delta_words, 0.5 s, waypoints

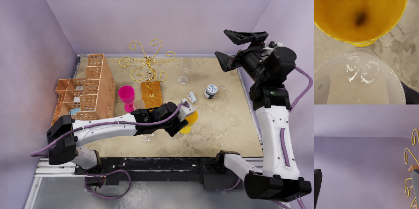R 239 390 463, -35 0 94, 0 100 0, 87. L 91 704 286, 64 67 37, 50 0 -87, 55. Camera 859, 0 88 48, 100 0 0

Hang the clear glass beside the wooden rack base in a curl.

R up 2 cw 1 L right 6 up 16 away 1 tipaway 1 tipright 2 close 15
